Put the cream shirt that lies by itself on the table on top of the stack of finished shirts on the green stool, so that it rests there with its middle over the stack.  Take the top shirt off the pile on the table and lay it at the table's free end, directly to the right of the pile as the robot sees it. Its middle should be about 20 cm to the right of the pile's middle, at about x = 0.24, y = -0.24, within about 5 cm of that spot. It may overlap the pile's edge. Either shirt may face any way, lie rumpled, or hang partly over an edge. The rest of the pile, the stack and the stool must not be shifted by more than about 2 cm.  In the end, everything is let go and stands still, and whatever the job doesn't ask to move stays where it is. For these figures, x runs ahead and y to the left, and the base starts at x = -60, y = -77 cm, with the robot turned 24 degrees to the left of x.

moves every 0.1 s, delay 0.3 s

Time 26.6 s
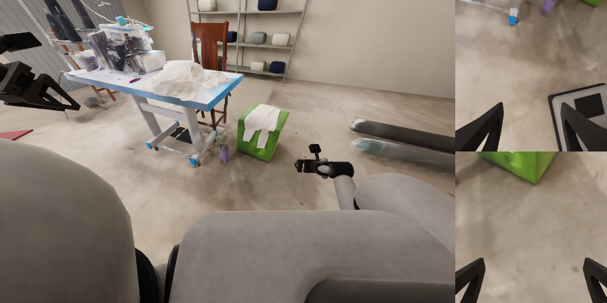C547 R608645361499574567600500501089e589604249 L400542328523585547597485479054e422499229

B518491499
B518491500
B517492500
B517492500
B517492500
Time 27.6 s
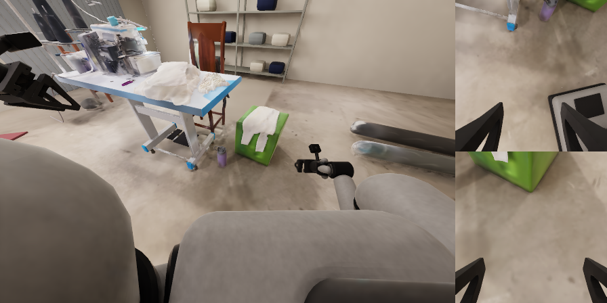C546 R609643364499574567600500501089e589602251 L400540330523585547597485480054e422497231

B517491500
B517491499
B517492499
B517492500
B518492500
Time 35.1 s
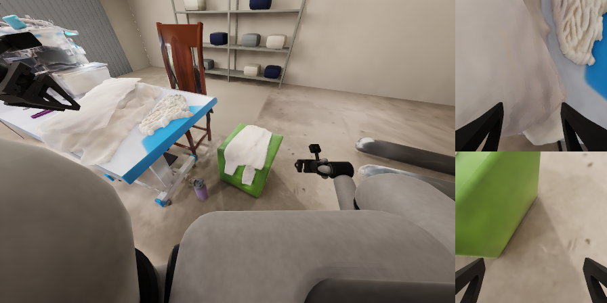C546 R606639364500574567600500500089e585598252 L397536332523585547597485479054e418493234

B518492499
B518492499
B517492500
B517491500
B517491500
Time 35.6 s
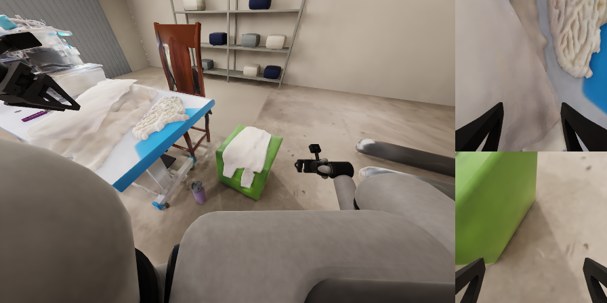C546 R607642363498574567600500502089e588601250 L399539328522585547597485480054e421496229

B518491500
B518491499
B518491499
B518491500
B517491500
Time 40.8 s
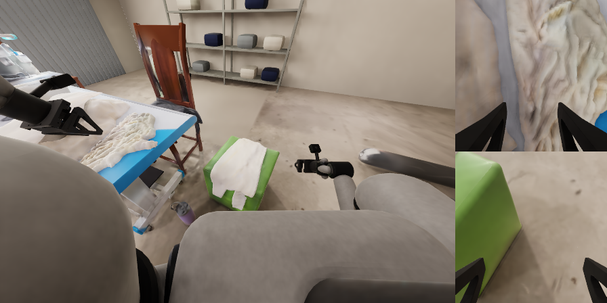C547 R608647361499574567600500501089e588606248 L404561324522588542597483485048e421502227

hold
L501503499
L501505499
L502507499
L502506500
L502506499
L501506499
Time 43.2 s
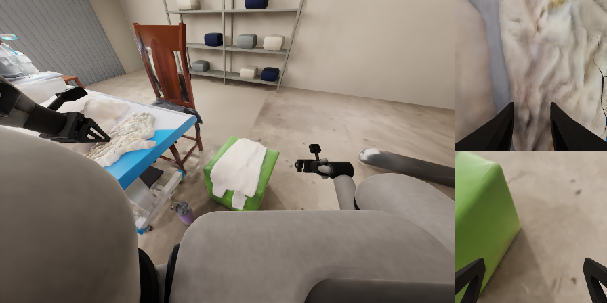C547 R608647361499574567600500501089e588606248 L405568325522587545597484484014e421502227

L500503497498500500492
L501503498499500500492
L501483498
L501462498
L500467500
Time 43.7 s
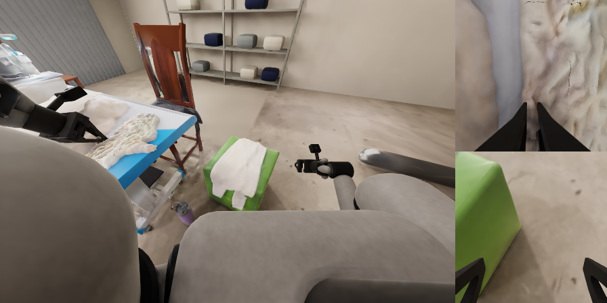C547 R608647361499574567600500501089e588606248 L405568325522587545597483484009e421502227

L499479506503501501492
L498494503
L499495503
L499494503
L499494502
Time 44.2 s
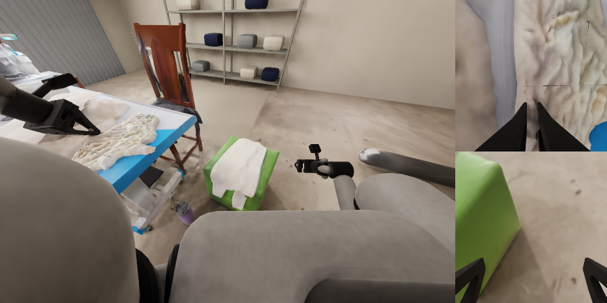C547 R608647361499574567600500501089e588606248 L406561323523587543597482485009e422502226

L499495502
L499496501
L499497501
L500497501
L500497501
L500497500
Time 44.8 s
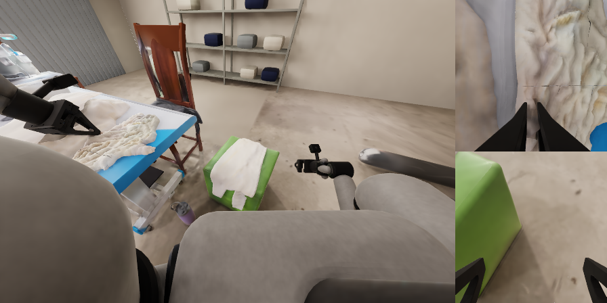C547 R608647361499574567600500501089e588606248 L406561323523587543597482485009e422502226

L500498500
L500498500
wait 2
L516482504502506501492
L533465508504511502492
L542464511505513502492
L539478509503511501492
L535486506502510501492
L524491504501507500492
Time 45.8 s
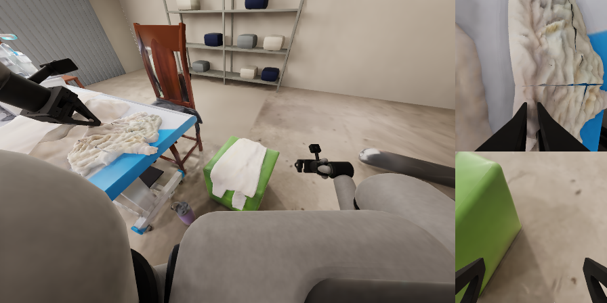C547 R608647361499574567600500501089e588606248 L413551326525586544596485476009e422501225

L526494506502506500492
L533499506501506500492
L542499508502509501492
L530500505501507500492
L527500506501506500492
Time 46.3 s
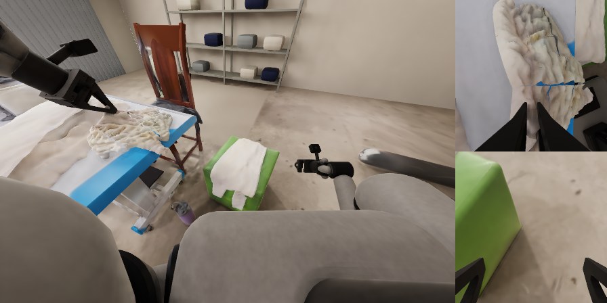C547 R608647361499574567600500501089e588606248 L426546329528585544592488463009e422501227

L532500507502506500492
L542500508502508500492
L530500506501506500492
L528499507502506500492
L533499507502507500492
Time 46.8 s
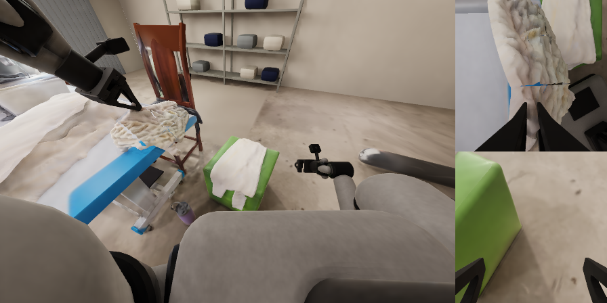C547 R608647361499574567600500501089e588606248 L442546332532585543588491453009e421501231

L542499509503509500492
L530499506502506500492
L528499507502506500492
L533499508502506501492
L542500509502508500492
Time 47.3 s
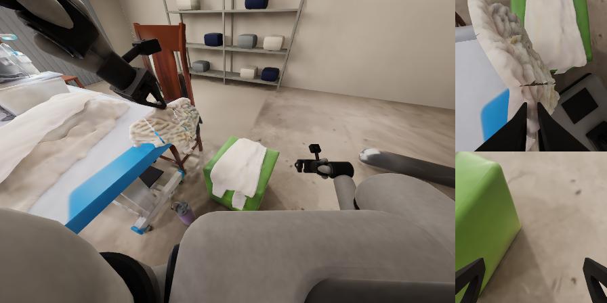C547 R608647361499574567600500501089e588606248 L458547336535584541582493443009e420501239

L531499506502507500492
L528500509503506500492
L532501513503507500492
L540503514502509499492
L528502509502506499492
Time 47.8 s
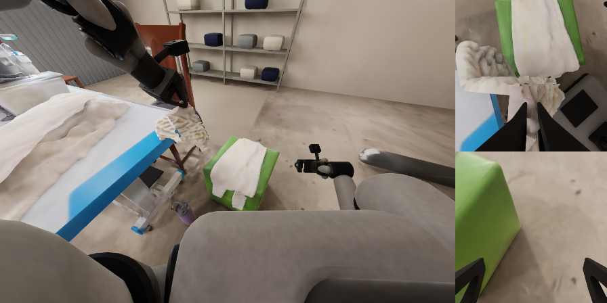C547 R608647361499574567600500501089e588606248 L471547340537584541577498436009e420502248

L524504512502504500492
L528506516502504500492
L537508517502506500492
L526506512501504499492
L523507514501501499492
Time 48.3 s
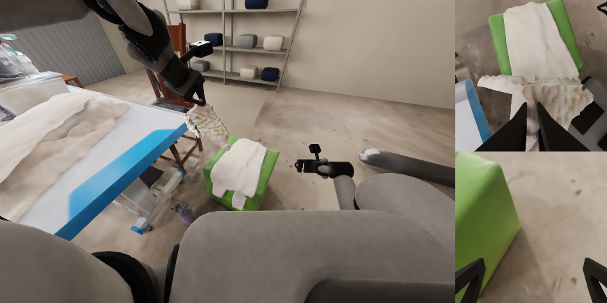C547 R608647361499574567600500501089e588606248 L485549346540583540569502428009e422504259

L524510520
L533513521501500499492
L525511511
L522510514500500499492
L521513521501498499492
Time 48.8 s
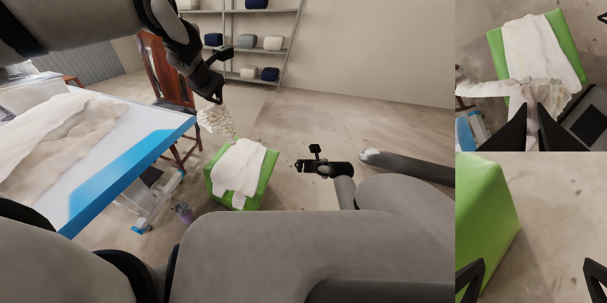C547 R608647361499574567600500501089e588606248 L498553355540582542568504427009e427507273

L528515524e521504525
L521512514e517498515
L518509515501500500492
L522505524504499500492
L526514526503499500492
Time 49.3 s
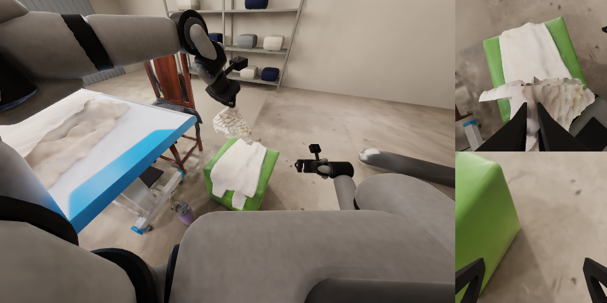C547 R608647361499574567600500501089e588606248 L507563363539583540569503427009e435511285

L520513515
L518512517e519501512
L519513523502499500492e524500514
L525513525503500500492
L522508515
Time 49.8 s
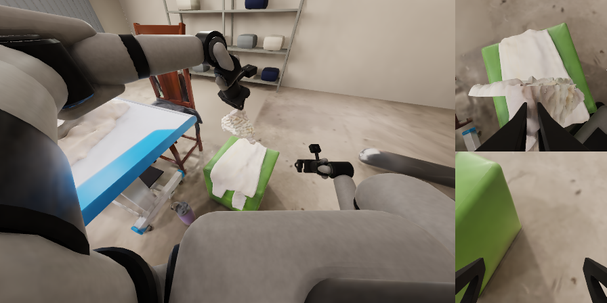C547 R608647361499574567600500501089e588606248 L515567373538581544570506429009e444515294

L520510516501500499492
L520515522502499499492
L525519523
L521514513500501499492e523504509
L518515512e523503507
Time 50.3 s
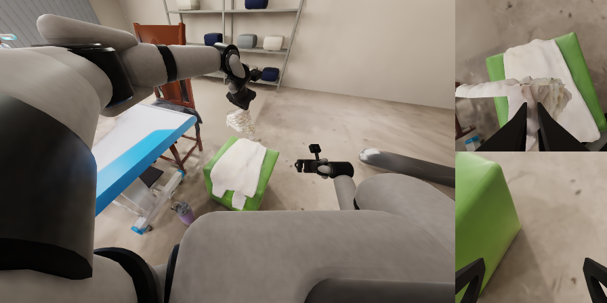C547 R608647361499574567600500501089e588606248 L523573385535580548571510431009e454517300

L518518516502500500492
L522524518
L518520509
L514522507499500500492
L512525510
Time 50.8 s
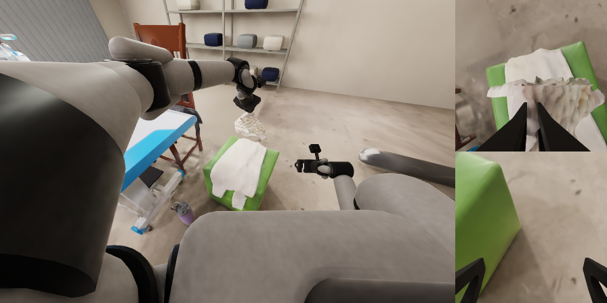C547 R608647361499574567600500501089e588606248 L531584393534580549571512431009e466523305

L516532510499501500492
L514525504
L511524503498501499492
L508527505499500500492
L507535504
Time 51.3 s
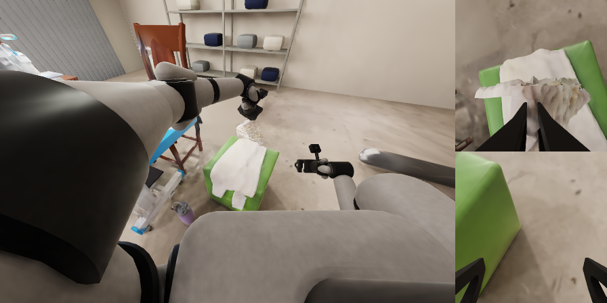C547 R608647361499574567600500501089e588606248 L534596397532582548572512431009e476530308

L507525500
L501522497498501500492
L493524496499501501492
L490528495499501501492
L485532493498500502492
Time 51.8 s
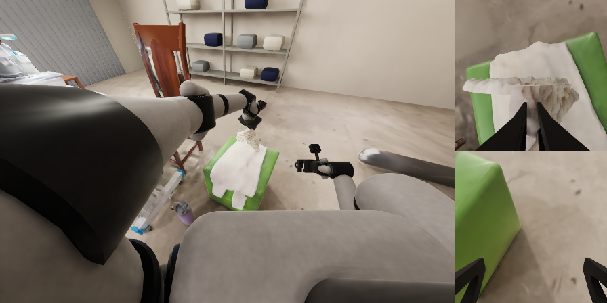C547 R608647361499574567600500501089e588606248 L536610399531583546571511431009e483537309

L481530494498500502492
L482527494
L478528492498500502492
L477530489497500503492
L475531487496499504492
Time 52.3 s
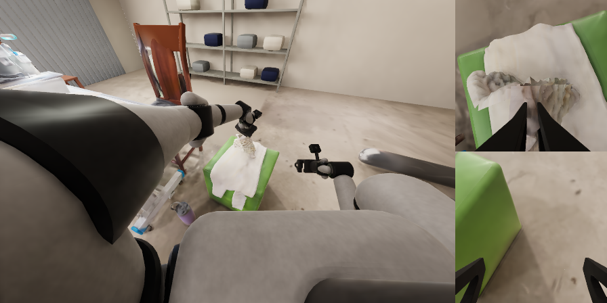C547 R608647361499574567600500501089e588606248 L530623396529585544571511430009e481542309

L469537483495499504492
L463542479493499505492
L461547476492499505492
L462553471490499506492
L469555467489500504492
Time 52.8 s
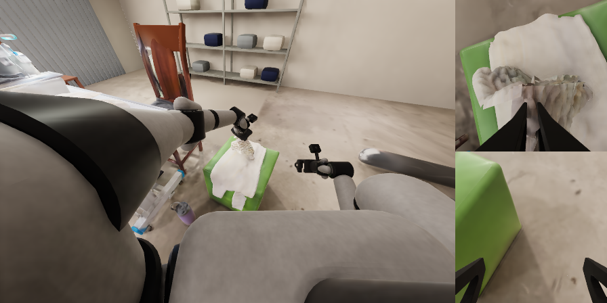C547 R608646361499574567600500501089e588606248 L524626396528584546570515430009e475545309

L481552466489500502492
L493534475493501500492
L495512492
L493505498500500500492
L491508497
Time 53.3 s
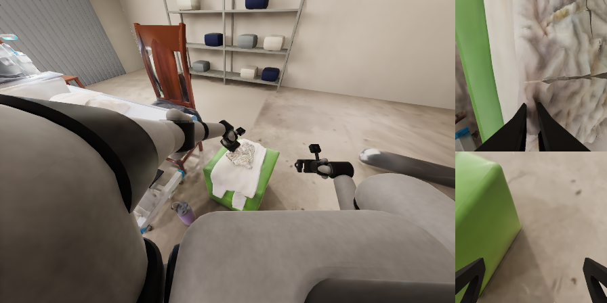C547 R608647361499574567600500501089e588606248 L510646386521591536570512429009e470550308

L493508497499500501492
L493509496
L494509496
L495509495
L495509496
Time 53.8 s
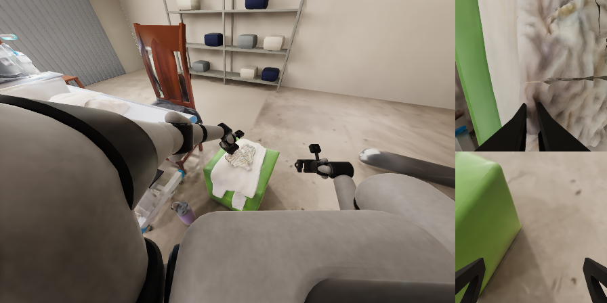C547 R608647361499574567600500501089e588606248 L507647386521591536570512430009e469551307

L495507496
L497505497
L498503498
L499503498
L499503498
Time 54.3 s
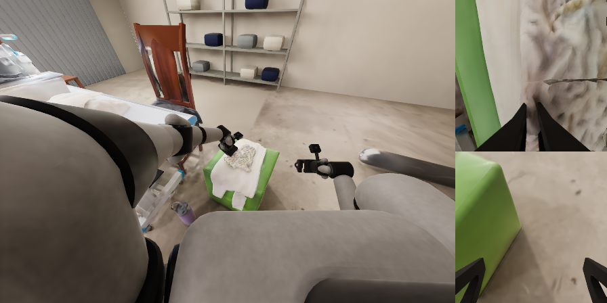C547 R608647361499574567600500501089e588606248 L506649385520591536570512429009e468552307

L500503498
L500502498
hold
hold
hold
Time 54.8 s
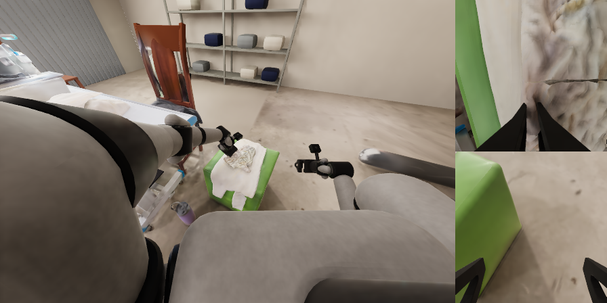C547 R608647361499574567600500501089e588606248 L506650385521591536570512429009e468552307

hold
L500497499500500500519
L500494499500500500519
L504472492500500501525
L509452486500499500512
L509439486501500500512
L502440486502499501507
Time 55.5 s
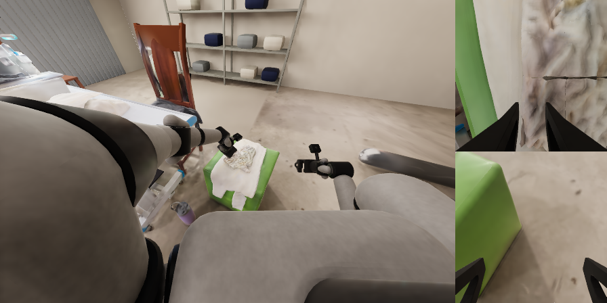C547 R608647361499574567600500501089e588606248 L506649382521592534569511429030e465550306

L500444483501499502510
L501445481500499502508
L499443482501499501510
L497442483502500500507
L492442486504500496500
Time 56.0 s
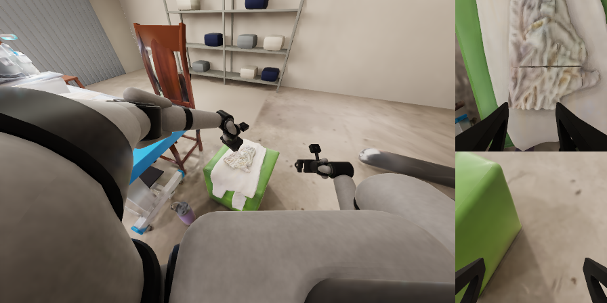C547 R608647361499574567600500501089e588606248 L511621372522591535569511429048e453534303

L489441488506500493500
L485440490507500491500e474457466
L484439491507500490500e476458462
L482439491508500491500
L482441490508500490500
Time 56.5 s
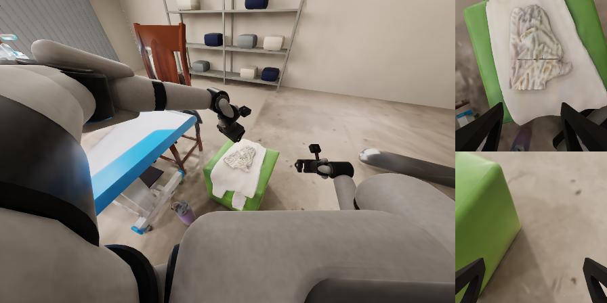C547 R608647361499574567600500501089e588606248 L509597364528588539569509428054e443519294

L476445489507500489500
L471445490508501489500
L461452490505496494500
L456457490502492499500
L461467490499491501500
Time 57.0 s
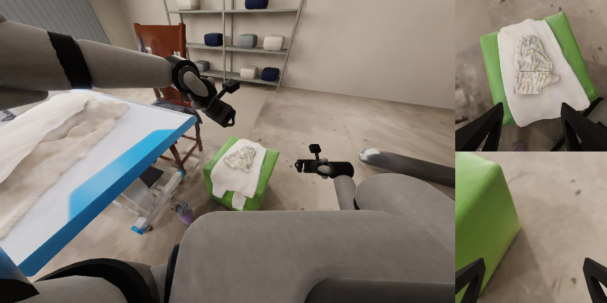C547 R608647361499574567600500501089e588606248 L499568357546575547569503427054e430505271

L465476491499492502500
L468482491498492503500
L480487494498495502500
L479489496498495502500
L471490494498494502500
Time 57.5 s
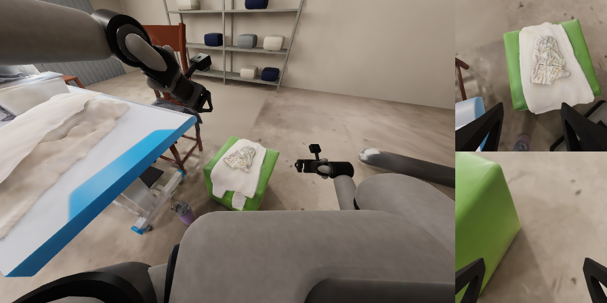C547 R608647361499574567600500501089e588606248 L480556353539575553577505437054e425500255

L462487494498491503500
L475490497499494502500
L477491497499495502500
L471490494498494502500
L461487494498492503500
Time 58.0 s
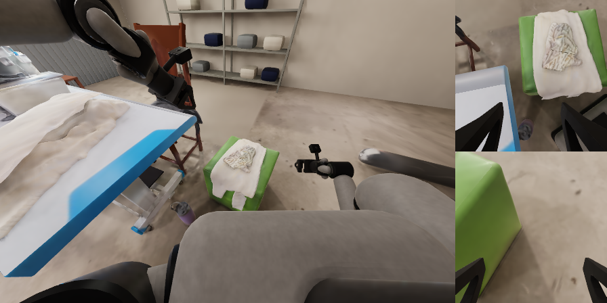C547 R608647361499574567600500501089e588606248 L466552350530579554584506446054e424499247

L474489497500495503500
L477490497500495503500
L471490495498494503500
L461487494498492503500
L475489496499495502500
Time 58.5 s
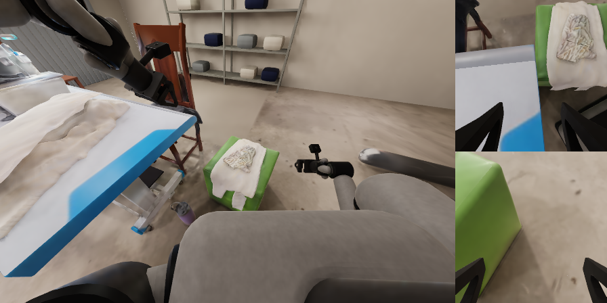C547 R608647361499574567600500501089e588606248 L454549348523581554588507453054e424499242

L477491495499495502500
L471490494498494503500
L461487494498492503500
L475490496500494502500
L477491496499495502500
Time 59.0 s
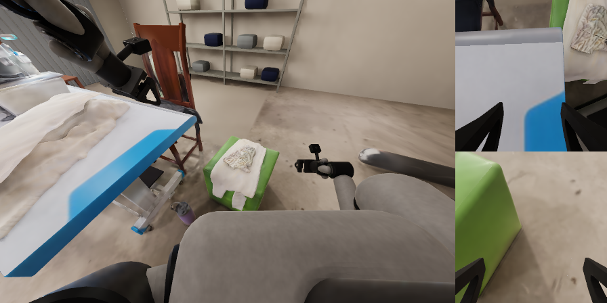C547 R608647361499574567600500501089e588606248 L439546345514584552592508462054e424499240

L471490495498494503500
L463488494498492503500
L477491495499495502500
L476493495499495502500
L470493494498493503500
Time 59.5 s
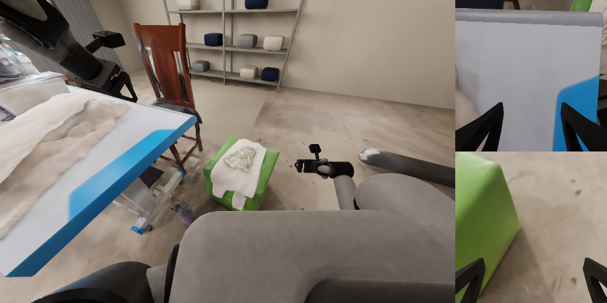C547 R608647361499574567600500501089e588606248 L424543343505586551595511472054e424498238

L462492493498491503500
L477495495499495502500
L477498495496493502500
L469500493492490503500
L471500495493490504500
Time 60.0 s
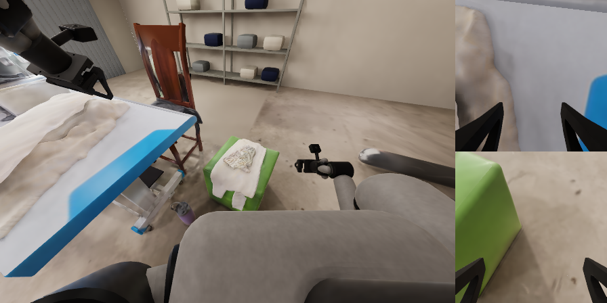C547 R608647361499574567600500501089e588606248 L410540340496587549597515482054e424498238

L476503496493491503500
L474503496492490503500
L473502496493491503500
L488501499496496502500
L492501500496496502500
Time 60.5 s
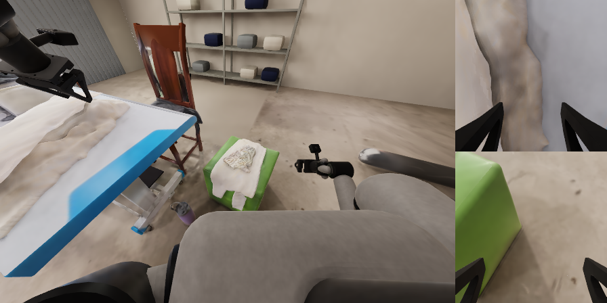C547 R608647361499574567600500501089e588606248 L396541337485591538598518495054e424498243

L489500499496495502500
L488501499496495501500
L492500499497496501500
L495499500498497501500e507494508
L495499501498498501500e508494507
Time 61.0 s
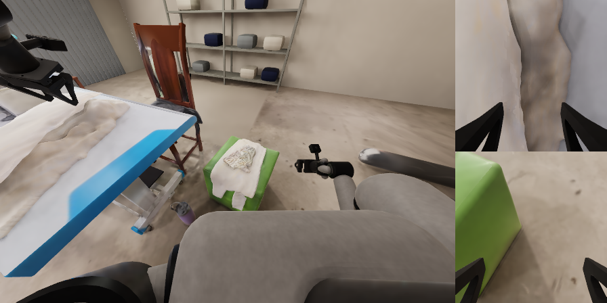C547 R608647361499574567600500501089e588606248 L386543335478593528597522504054e425498249

L497496502499499501500
L498492505500499501500
L496496502499498501500
L497497502
L501497502
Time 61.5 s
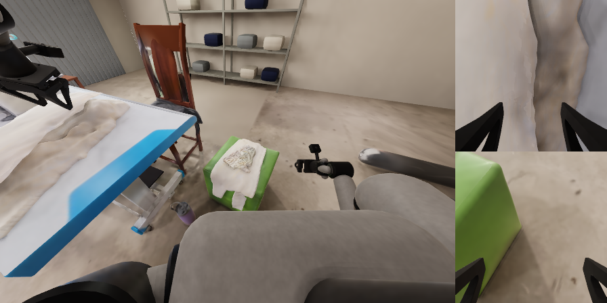C547 R608647361499574567600500501089e588606248 L382545334475594523597523508054e426497252

L502498502e505495502
L502497501e505495502
L504496503
L506493506
L502498501
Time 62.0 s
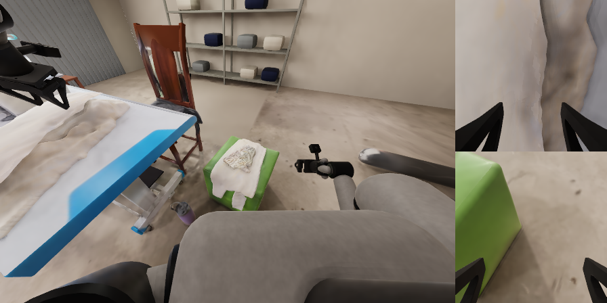C547 R608647361499574567600500501089e588606248 L380545333474594520596525510054e427497254

hold
hold
hold
hold
hold
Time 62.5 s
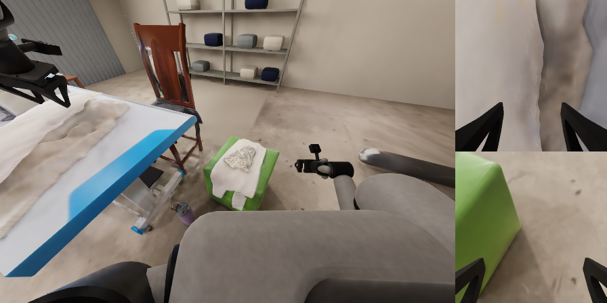C547 R608647361499574567600500501089e588606248 L382544334474594522597524509054e428496254

L499502499
L499505499
L498507499
L497508498
L498509498
L498508499
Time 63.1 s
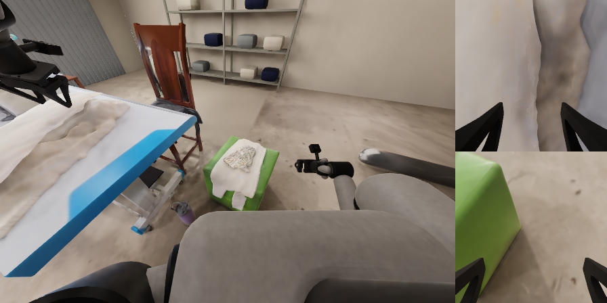C547 R608647361499574567600500501089e588606248 L382544334474594522597524510054e428496254

L498508499e503498499
L498509499e503497499
L498504501
L501500504
L500504502
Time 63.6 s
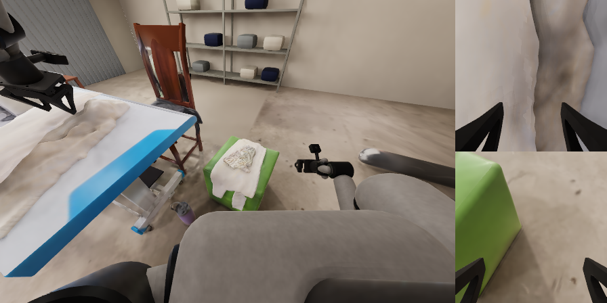C547 R608647361499574567600500501089e588606248 L381550333475595520597524509054e427497253

L499506501
L499507500
L499509499
L498508499
L499508499
